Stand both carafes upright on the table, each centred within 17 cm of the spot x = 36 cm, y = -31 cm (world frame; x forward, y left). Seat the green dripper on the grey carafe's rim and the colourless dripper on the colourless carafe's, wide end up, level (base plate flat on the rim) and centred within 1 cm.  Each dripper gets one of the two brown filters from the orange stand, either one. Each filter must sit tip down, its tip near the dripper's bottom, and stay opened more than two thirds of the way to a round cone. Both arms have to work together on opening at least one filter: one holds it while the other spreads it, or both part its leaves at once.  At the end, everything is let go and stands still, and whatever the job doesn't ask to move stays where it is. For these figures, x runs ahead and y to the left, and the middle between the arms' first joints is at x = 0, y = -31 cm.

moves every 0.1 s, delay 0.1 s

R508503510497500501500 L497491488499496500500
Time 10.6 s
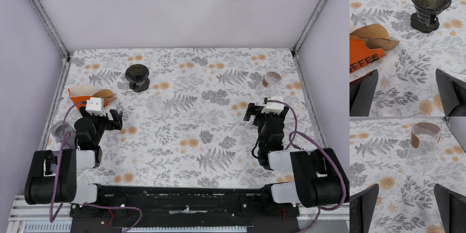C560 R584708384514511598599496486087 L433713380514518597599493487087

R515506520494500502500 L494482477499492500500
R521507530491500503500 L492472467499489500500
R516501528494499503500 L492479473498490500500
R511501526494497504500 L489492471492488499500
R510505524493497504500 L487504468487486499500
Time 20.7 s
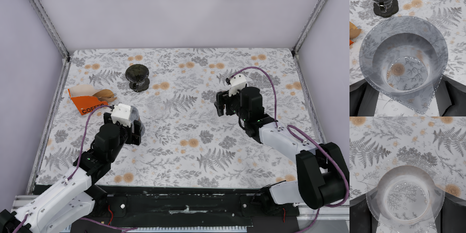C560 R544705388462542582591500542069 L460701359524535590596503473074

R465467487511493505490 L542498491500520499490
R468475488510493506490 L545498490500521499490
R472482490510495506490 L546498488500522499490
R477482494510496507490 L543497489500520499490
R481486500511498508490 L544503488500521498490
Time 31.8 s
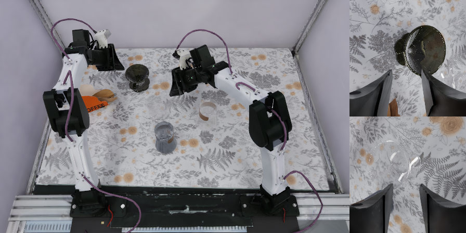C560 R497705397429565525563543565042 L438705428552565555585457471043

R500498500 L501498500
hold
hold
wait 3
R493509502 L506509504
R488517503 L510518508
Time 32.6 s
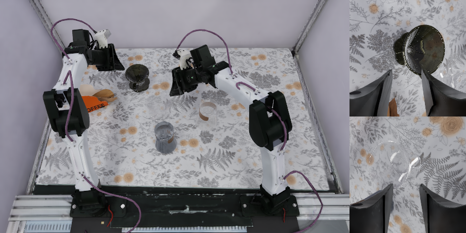C560 R497705398428565525562543565042 L438705428552565555585457471043

R486521503 L512522509
R485526505 L513527511
R484529503 L514526510
R484527503498501498500 L513524509
R486522504498501498500 L510521508
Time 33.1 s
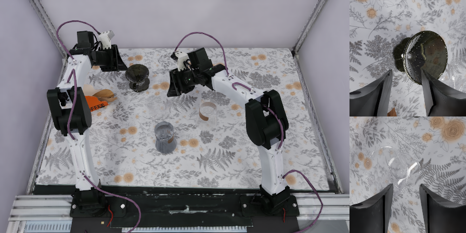C560 R493709399427563526561544566042 L441710431553564555584456470043

R488517505 L507517508
R488513507 L506514508
R488509508 L506513509
R487506508 L506512509
R488506507 L505510509
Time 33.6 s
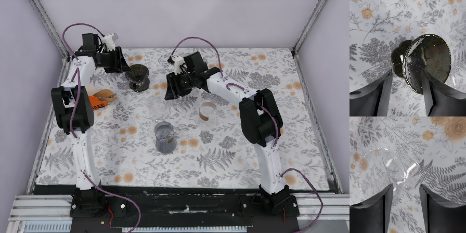C560 R491715399428565524561544565042 L444715433554564554584454470043

R489506507 L504508509502499502500
R491506506 L502505508502499502500
R493504506 L501503508502499503500
R494504505 L502503506502499503500
R494503505 L502503505502499503500
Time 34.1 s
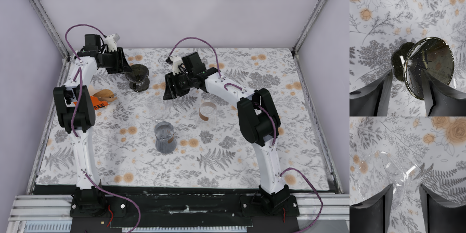C560 R490715400427564524561544565042 L445716434554564554584454470043

R494503505 L502504504
R494503503 L501504504
R497503501500501499460 L501504503501499502460
R499502501500501499460 L500504502501499501460
R500500501500500500472 L499504501500499501471
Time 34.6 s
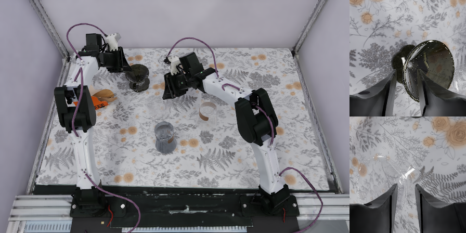C560 R488716401428565526563544565005 L445716435552564556585457470003

L499504500
L500504498
L500504498
L500504498
L500504498
L500504498
L500504498
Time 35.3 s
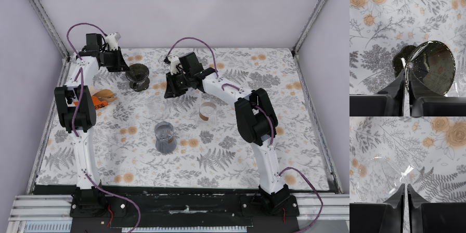C560 R488716401429565526563543565005 L445716436552564556585457471004

L500504498
L500503498
L500503498
L500503498
L500503498
L500503498
L500503498
L500503498
L500503498
L500503498
L500503498
L500503498
L500503498
L500502498
L500502498
L500502498
L500502498
L500502498
L500502498
L500502498
R501485500 L500502498
R501470500 L500502498
R501467500 L500502498
R505458499502502500496 L500502498
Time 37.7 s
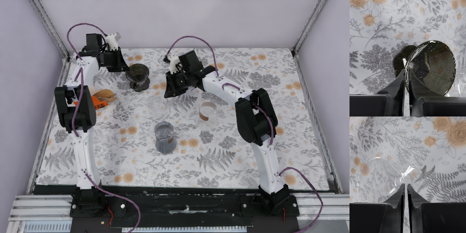C560 R487713401429566525562544565005 L445716436552564556585457471004

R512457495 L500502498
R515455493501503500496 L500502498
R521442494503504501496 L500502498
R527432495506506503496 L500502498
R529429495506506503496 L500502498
